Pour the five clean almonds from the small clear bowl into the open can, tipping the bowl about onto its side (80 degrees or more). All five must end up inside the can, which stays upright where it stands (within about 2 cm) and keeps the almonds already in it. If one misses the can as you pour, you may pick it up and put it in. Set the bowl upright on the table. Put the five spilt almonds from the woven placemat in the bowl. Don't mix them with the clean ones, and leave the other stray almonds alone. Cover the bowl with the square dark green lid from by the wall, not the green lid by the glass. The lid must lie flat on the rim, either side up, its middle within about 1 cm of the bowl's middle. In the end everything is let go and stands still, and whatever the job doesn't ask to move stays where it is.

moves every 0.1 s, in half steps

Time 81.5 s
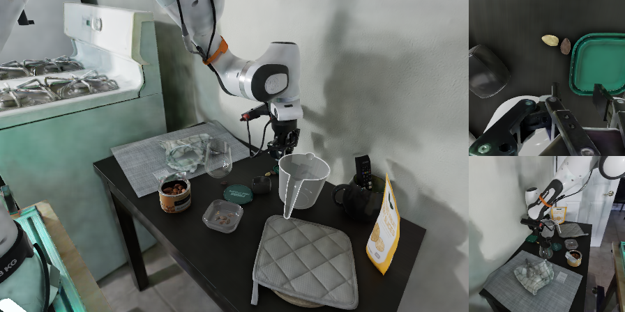C533 R539613412515599495569493572041e444489360

R504524511
R503524507
R504520505
R503512503
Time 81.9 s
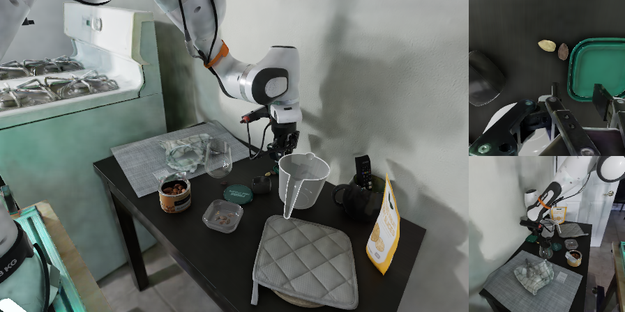C533 R540616413514599495570494571041e445491361

R503504501
hold
R500494500
R497494499
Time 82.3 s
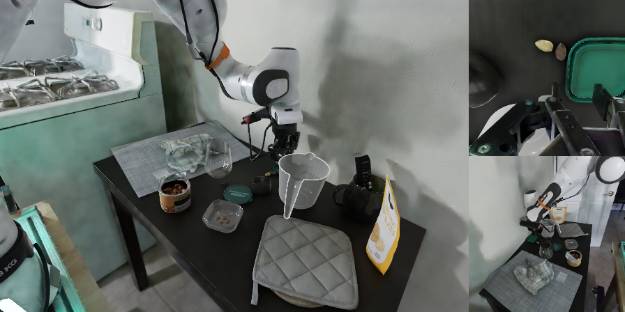C533 R540616414514599495570493571041e445492361

R497496499
R497496497
R497496497
R495496498
R497496497
R497496497
R497496497
R495496498
R495498498
R495498498
R495500498
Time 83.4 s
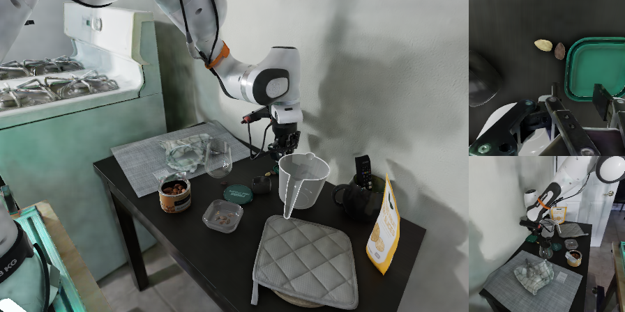C533 R540616414514599495570493571041e445491361

R497500497
hold
hold
hold
